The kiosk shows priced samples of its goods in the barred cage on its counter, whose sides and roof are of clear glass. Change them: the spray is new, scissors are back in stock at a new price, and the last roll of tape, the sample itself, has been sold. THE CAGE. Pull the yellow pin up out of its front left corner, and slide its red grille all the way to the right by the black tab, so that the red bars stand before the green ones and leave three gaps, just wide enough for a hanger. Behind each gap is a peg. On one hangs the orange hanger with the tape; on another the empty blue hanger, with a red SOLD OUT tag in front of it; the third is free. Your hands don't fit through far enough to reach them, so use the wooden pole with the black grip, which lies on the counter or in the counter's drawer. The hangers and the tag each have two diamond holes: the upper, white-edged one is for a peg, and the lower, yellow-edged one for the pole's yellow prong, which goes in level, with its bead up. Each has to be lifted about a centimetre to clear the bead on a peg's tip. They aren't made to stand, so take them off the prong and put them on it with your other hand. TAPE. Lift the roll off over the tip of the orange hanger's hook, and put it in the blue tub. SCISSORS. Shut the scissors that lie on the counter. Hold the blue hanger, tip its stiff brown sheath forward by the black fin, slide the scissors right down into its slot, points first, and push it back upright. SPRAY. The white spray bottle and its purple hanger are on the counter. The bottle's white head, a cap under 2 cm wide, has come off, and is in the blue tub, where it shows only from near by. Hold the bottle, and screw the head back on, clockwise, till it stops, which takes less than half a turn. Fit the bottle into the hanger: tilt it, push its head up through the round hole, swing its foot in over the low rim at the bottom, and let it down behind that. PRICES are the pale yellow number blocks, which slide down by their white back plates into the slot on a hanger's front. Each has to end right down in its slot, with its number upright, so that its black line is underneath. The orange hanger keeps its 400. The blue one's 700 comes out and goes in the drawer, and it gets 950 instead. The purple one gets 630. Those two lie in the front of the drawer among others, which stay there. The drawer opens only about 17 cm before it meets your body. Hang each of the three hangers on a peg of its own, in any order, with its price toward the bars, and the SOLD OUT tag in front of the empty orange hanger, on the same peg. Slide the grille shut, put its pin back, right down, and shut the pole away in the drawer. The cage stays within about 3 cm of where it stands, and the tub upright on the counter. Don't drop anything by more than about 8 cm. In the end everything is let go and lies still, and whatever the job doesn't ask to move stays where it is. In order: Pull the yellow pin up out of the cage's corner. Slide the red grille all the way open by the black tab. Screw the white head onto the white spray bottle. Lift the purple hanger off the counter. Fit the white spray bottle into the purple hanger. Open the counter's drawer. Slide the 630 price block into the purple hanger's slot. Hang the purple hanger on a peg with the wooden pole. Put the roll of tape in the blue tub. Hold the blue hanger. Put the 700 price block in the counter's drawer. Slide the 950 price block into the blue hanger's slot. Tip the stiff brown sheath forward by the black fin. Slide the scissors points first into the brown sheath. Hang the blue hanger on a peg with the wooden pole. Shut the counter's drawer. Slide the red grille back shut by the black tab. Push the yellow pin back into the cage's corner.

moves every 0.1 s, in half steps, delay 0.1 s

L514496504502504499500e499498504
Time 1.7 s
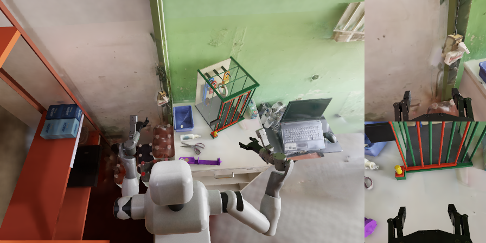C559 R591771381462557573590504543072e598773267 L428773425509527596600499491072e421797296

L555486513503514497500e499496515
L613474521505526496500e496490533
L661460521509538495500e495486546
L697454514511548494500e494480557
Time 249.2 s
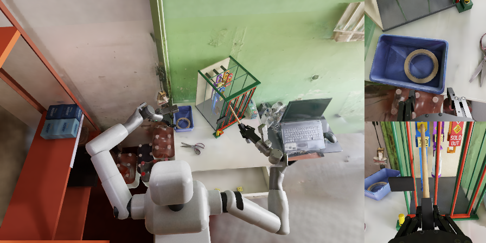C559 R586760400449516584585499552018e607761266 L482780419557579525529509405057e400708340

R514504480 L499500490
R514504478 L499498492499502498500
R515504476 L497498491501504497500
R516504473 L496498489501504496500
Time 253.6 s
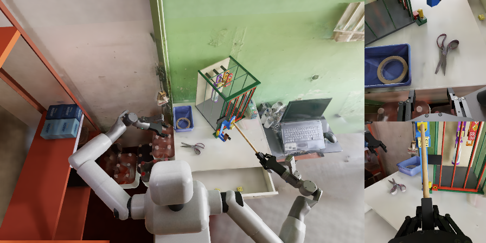C559 R600755351432516572573499569018e600743239 L473775398577563506506502400057e382713327

R472496499498490501490 L496502489499504498500
R470496498500490500490 L496502489
R470496498500490500490 L494502489499504496500
R476498498498490501490 L496502489
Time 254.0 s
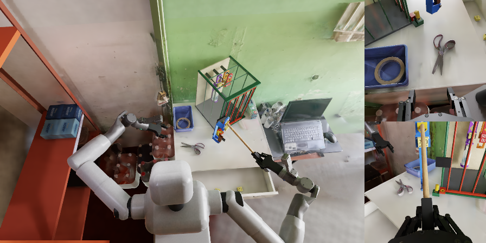C559 R595754351428517568568499573018e600743239 L473775396578562504504502400057e382713326

R477500501498492501490 L495502491
R475502506498494501490 L495500491499502498500
R471502508498492501490 L496500489499504498500
R471502508498492501490 L496500489499504498500
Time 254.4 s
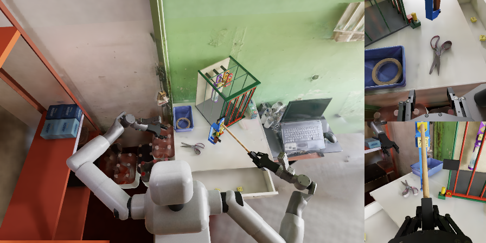C559 R589754352424517563563499577018e602742241 L472774395580560502502501400057e380714325

R471502508498492501490 L496502489499504496500
R471502508500492500490 L494502489
R471502508500492500490 L494502489499504498500
R473502507500494500490 L496500489499504498500
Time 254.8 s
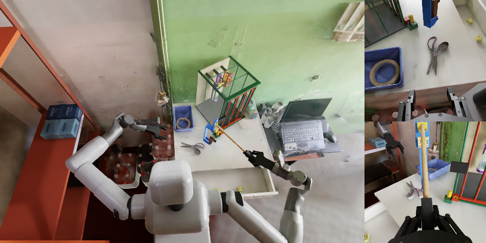C559 R584754353421517559560499580018e603742242 L471774393581559501500501400057e380715324

R473502509498494501490 L494502489499504496500
R473504509498494501490 L494502489
R472504510500494500490 L495502491
R472506510500492500490 L497500491499502498500
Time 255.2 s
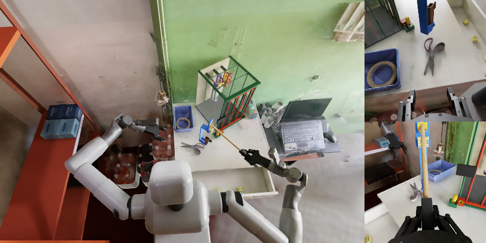C559 R578754355418517555556499583018e605742245 L470774391582557499498501400057e379715323

R472506510498492501490 L496500489499504496500
R474504511498494501490 L496500489
R473504509500494500490 L495502491499504498500
R473504509500494500490 L496500489
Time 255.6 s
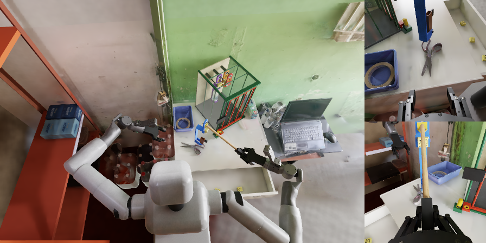C559 R572755358416517551552499586018e607741248 L470773389583555496495501400057e378716322

R472506510498492501490 L495502491499502498500
R472508510498492501490 L495500491499502496500
R472508510500494500490 L497500491
R473506509500494500490 L497500491499504498500
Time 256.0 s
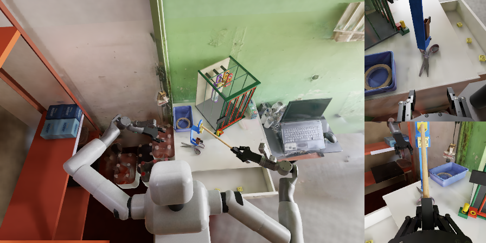C559 R567756360414517547548499588018e609741251 L469773388584554495494501400057e377716322

R473506509500492500490 L496500489
R472508512500492500490 L495502491499504496500
R472508512498494501490 L495500491
R473506509498494501490 L496500493e499492498
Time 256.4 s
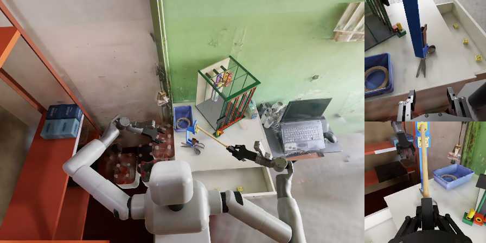C559 R562757362412517543544499590018e611740255 L468773386585553493491501400057e377716321

R475506506500492500490 L497500492499502498500e501490497
R473508507500492500490 L497500492
R473510509498494501490 L497500492499504498500
R473510509498492501490 L497498491
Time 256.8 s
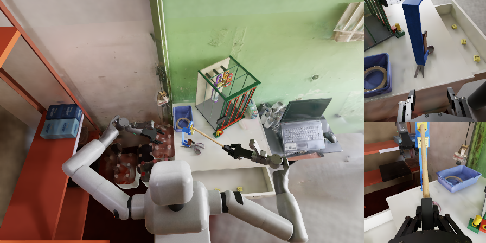C559 R556759364410517539539499592018e613739259 L467773385585552492490501401057e376716320

R473510507500492500490 L496500493499502498500
R475510508500494500490 L496500493
R475510506500492500490 L497500492499502496500
R473508507500492500490e513482532 L497500491
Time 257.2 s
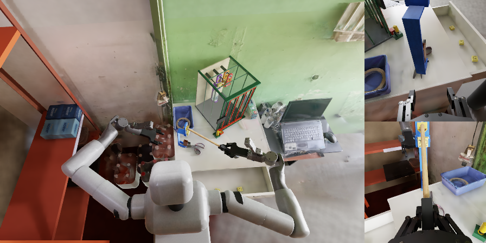C559 R550761365407517533534499594018e616737265 L467772383586550490488501401057e376716320

R475510508498492501490 L497502492
R476516504498492501490 L497502492497502499500
R478516503498494501490 L498500494
R480514503498494501490 L499502496
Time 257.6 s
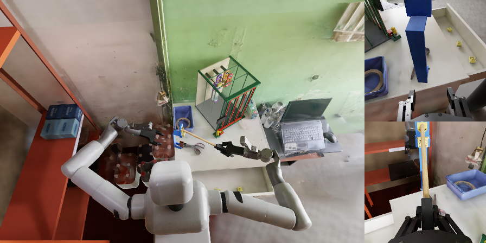C559 R545762367406517528529499596018e618734271 L466772382586549489487500401057e376716319

R484512503498494501490 L499502496500502500500
R486510503497494499490 L499500496e503490501
R486508503500494500490 L499502496e503490501
R487508504 L497500499499502498500
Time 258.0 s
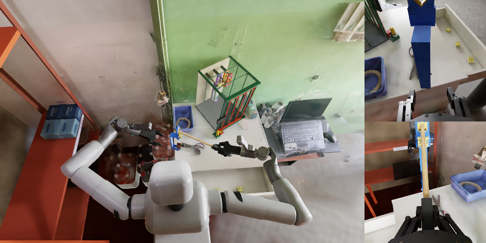C559 R542764367405517524525499597018e618733275 L466772381586549488486500401057e376716319

R489508504498498501490 L499500498
R490506501497496499490
R492506503 L499502498
R492506503500498500490 L499500496
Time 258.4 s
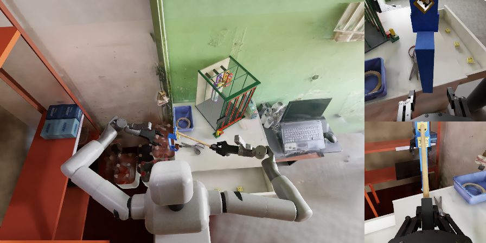C559 R539765367404517522522500598018e619731279 L466772381587548488486500401057e376715319

R494506502 L499500496
R494506500500496500490 L499500496
R494506500 L499500496499502498500
R494506500 L496500495
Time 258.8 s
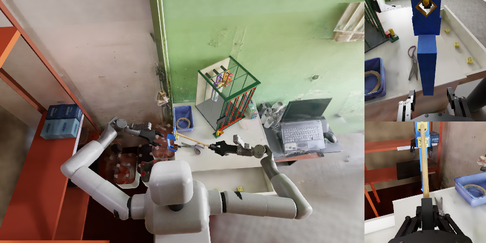C559 R538766368403517520520499598018e619730281 L466772380587548487485500401057e376715319

R494506502498498501490 L497500497e502490499
R492508501 L497500497e502488499
R494508500497496499490 L499498498
R494508500 L499496498501502497500
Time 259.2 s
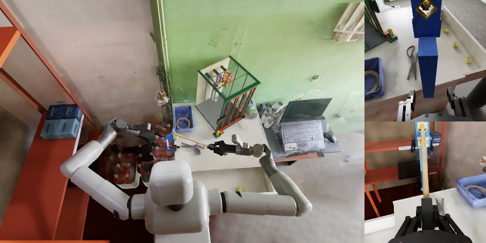C559 R536766368403517518518499598018e619729284 L465772380587547487485500401057e376714319

R494508500 L499496496
R496508499500498500490
R497504499
hold
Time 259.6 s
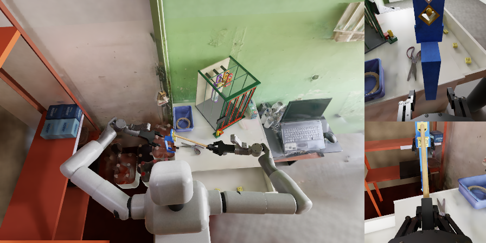C559 R535767368403517517517499599018e619728286 L465771380587547486484500401057e376714319

hold
hold
hold
hold
hold
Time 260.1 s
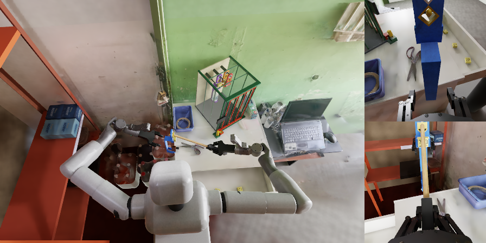C559 R535767368403517517517499599018e619728286 L465771380587547486484500401057e376714319

hold
L511508496500500500489
L523514494500500500489
L529516492500502500493
L525514492
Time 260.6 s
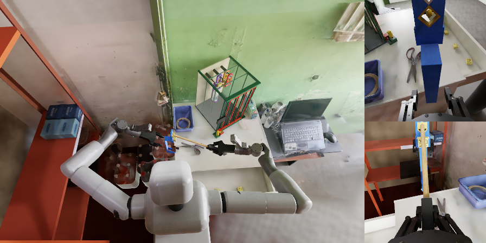C559 R535767368403517517517499599018e619728286 L468773379588546486484500401047e376714320

L519512494
L511508496
L510508499
L512508498
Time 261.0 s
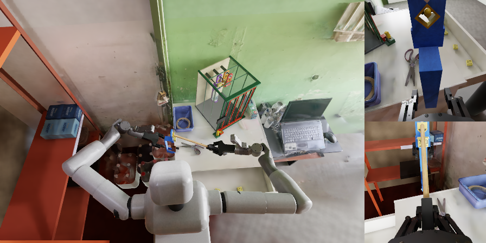C559 R535767368403517517517499599018e619728286 L471775378588546486484500401047e377715321

L513510496
L513510496502500499500
L513508496
L508504497500502500460
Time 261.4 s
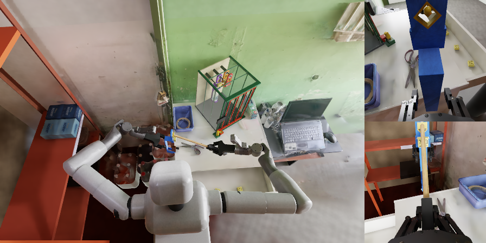C559 R535767368403517517517499599018e619728286 L473776378588546486484501401047e377715322

L502502499500502500460
L501502502500500500466
L501502502501500502471
L501500502501500502471
